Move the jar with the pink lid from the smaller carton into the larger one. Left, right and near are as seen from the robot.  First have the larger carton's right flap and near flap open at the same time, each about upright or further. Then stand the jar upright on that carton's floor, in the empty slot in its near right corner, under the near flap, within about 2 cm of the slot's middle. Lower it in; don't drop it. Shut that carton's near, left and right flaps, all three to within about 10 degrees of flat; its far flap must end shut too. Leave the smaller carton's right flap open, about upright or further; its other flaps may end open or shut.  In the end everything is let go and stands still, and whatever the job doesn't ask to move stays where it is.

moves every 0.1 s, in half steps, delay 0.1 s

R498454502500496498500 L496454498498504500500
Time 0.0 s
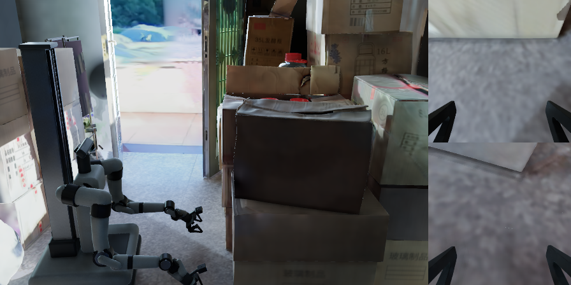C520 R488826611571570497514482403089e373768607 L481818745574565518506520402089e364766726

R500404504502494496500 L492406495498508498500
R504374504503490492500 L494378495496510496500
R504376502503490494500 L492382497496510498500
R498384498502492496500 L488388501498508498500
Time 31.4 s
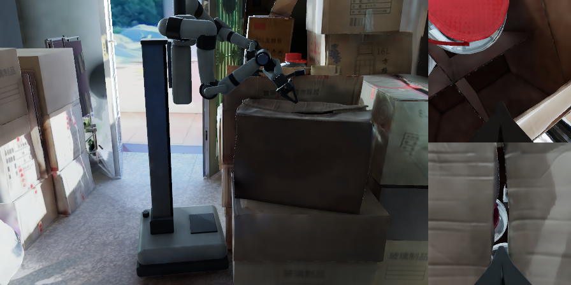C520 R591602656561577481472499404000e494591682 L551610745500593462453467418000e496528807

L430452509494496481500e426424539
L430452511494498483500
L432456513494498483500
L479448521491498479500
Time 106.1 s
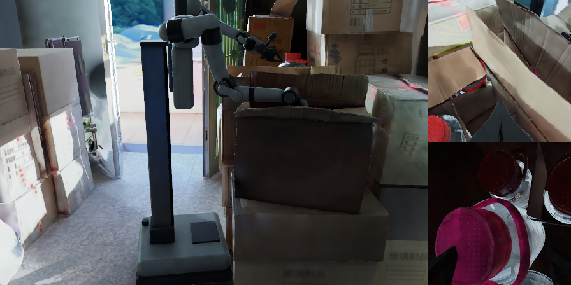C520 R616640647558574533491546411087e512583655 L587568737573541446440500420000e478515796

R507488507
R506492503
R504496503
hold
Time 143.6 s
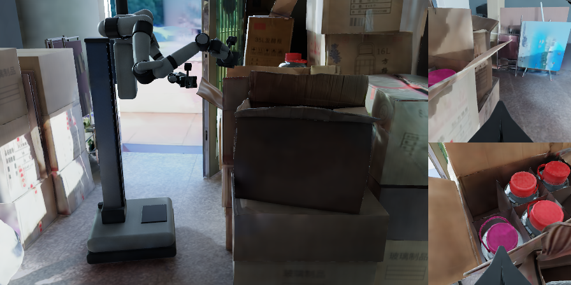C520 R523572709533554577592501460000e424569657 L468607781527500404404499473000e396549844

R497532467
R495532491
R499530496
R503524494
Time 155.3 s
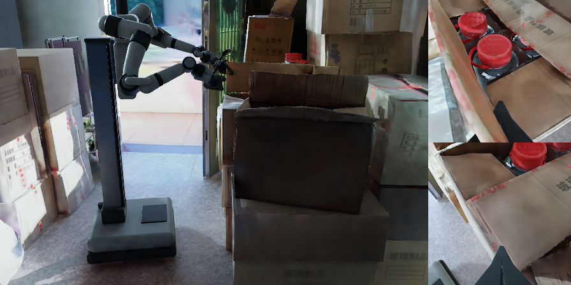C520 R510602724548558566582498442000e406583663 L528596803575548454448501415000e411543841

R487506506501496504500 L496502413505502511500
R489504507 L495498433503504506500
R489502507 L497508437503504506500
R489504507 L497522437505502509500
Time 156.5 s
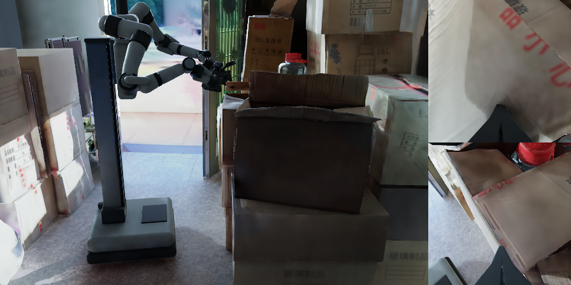C520 R508604725545559567583501444000e406582661 L527610773565565460447500415000e423553827

Re506486487 L490570472506500513500
Re506484485 L488562472505502511500e509530467
L492546483503502508500e506526475
R505498497 L494540485501502508500
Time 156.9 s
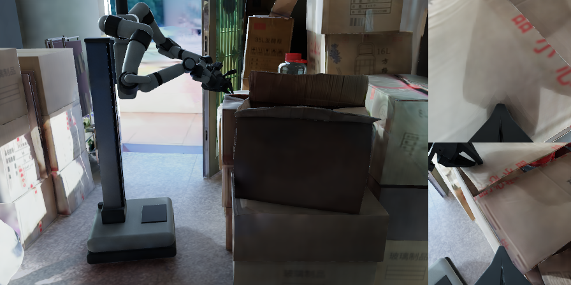C520 R508604725545559567583501444000e406581660 L527622770561571463447501415000e426557822

R502498498 L493512495
L485494504
L469470518
L460452529
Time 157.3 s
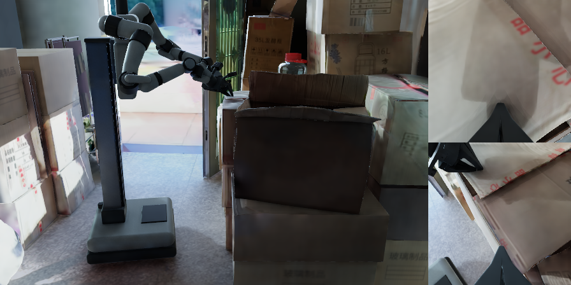C520 R508604725545559567583501444000e406580659 L525623770559572464447501415000e426558822

Re506486489 L462454529
Re506486487 L463456533
L464452529
L466452526e469476536
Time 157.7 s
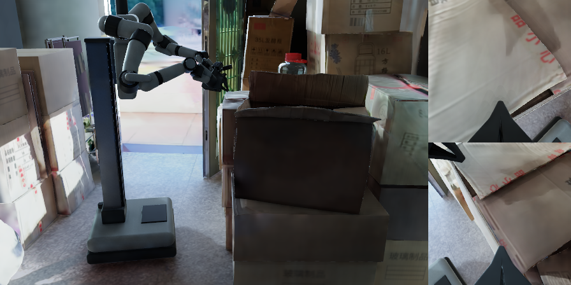C520 R508604725545559567583501444000e407579658 L518614775559572463447500415000e420553830

L479470517e479490521
L484476514
L476482511
Re506486489 L478478513
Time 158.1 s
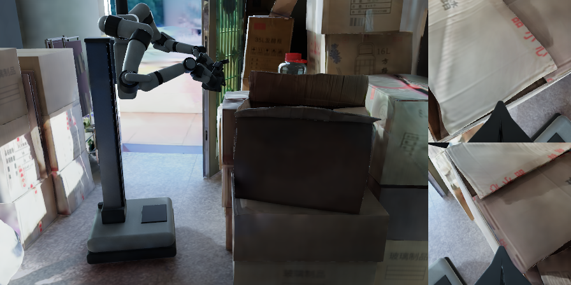C520 R508604725545559567583501444000e407579658 L515608779559572463447501415000e416550835

Re506484487 L486478512
L489482509
R502496500 L489484505
L491482505
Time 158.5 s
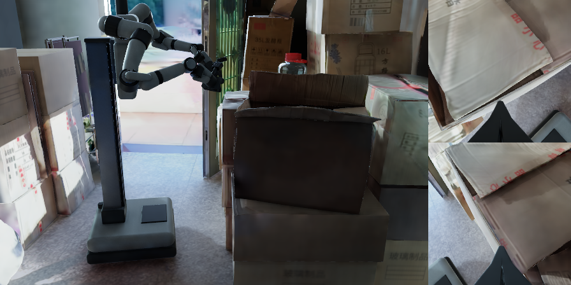C520 R508604725545559567583501444000e407577656 L512605781558573463447500415000e414547838

L491482505
L493480507e489500507
Re506484489 L494484503e491502505
Re506486489 L494492499
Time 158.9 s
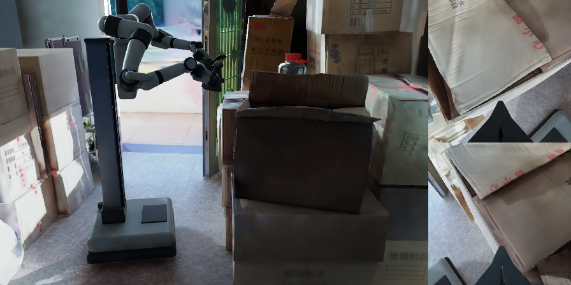C520 R508604725545559567583501444000e408577656 L511601783559572464447501415000e412546839

L491506495
L491504493
L493504493
L491504493
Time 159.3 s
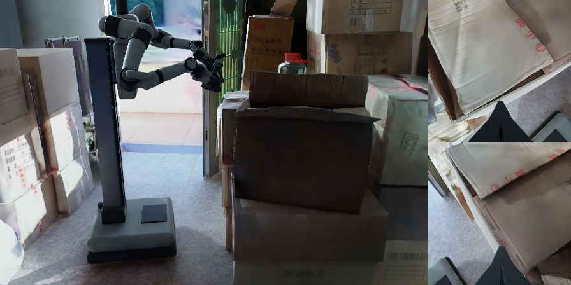C520 R508604725545559567583501444000e408576655 L511601783560572464448501415000e412546839

L495502495
L497500495
hold
hold
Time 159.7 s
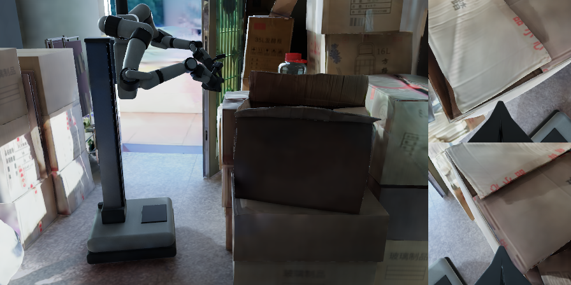C520 R508604725545559567583501444000e408576655 L511601783559572464447501415000e411546839

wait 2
R501490496500500500522 L497492504500500500522
R499486492500500500522 L495486507500500500522
R499480490500500500540 L494480511500500500540
R495482493500500502525 L498478516502500498525
R493484495500498502536 L500476516502500498535
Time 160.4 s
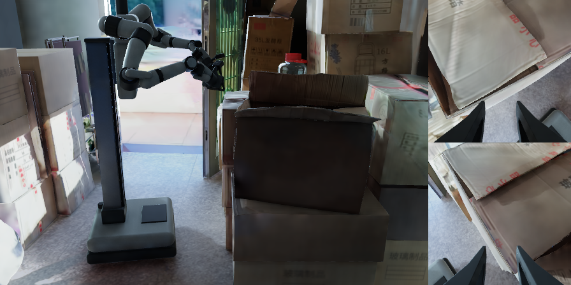C520 R509601723546559567582500443036e408575654 L508601783558573463447499415037e410545840

R493482493500498502524e502482484 L502474516500498498523
R493482495500498502536e503480482 L502472516500498498535
R495482493500498500525 L501472518502500498524
R499486496500500498515 L504478515503500496514
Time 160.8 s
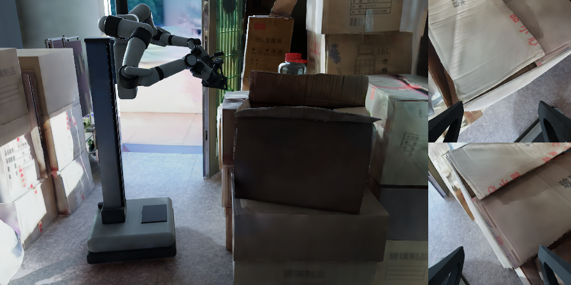C520 R508599721545559567582502443079e409572652 L507598785557573463447499415080e409543842

R496494499 L507484509e496502501
R493498505 L507488505e498506500
R493500505 L505494505
R493500505 L504498503
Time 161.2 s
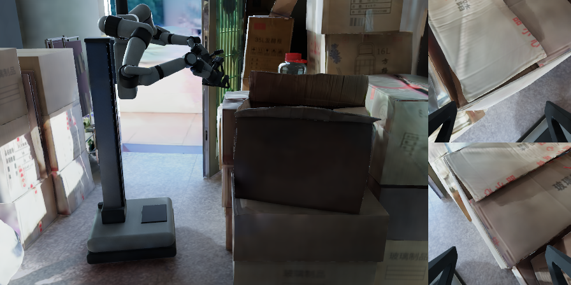C520 R509597720546559566582500443087e409572652 L507596786558573463447500415088e408542843

R493500505 L503496505
R493502505 L504494503
R495502503 L504496503
L502496502
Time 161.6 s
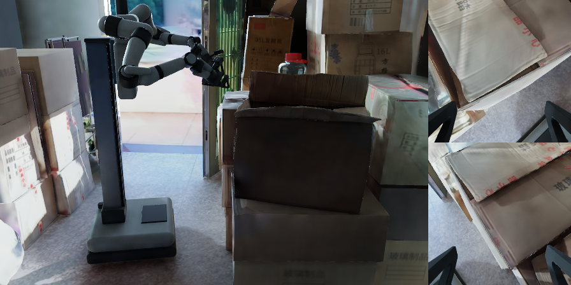C520 R509597721546559567582500443087e408572652 L508596786558573463447500415088e408542843

hold
hold
hold
hold
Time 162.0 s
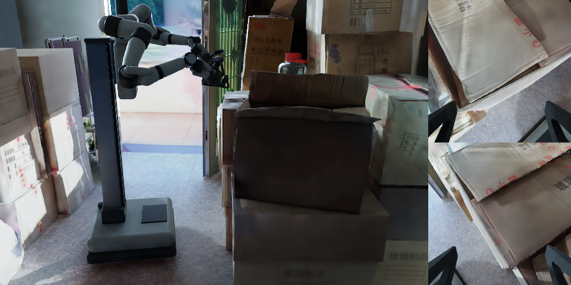C520 R508597721546559567582501443087e408572652 L508595786559572464447500415088e408542843

hold
hold
hold
hold
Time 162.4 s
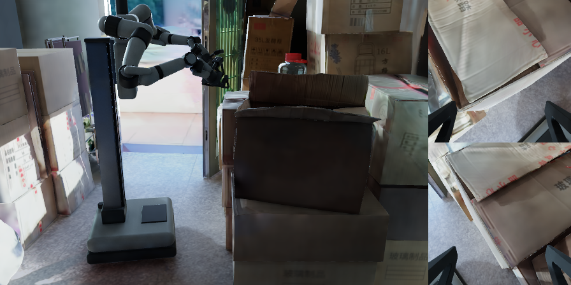C520 R508597721546559567582501443087e408572652 L508595786559572464447500415088e408542843

hold
hold
hold
hold
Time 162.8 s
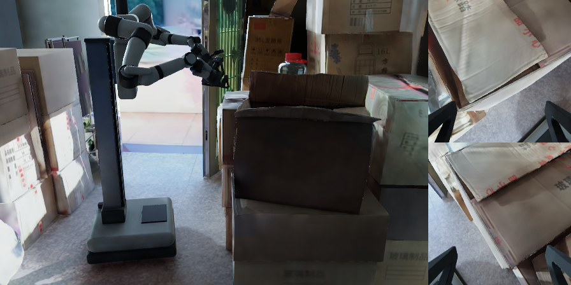C520 R508597721546559567582501443087e408572652 L508595786559572463447500415088e408542843

done
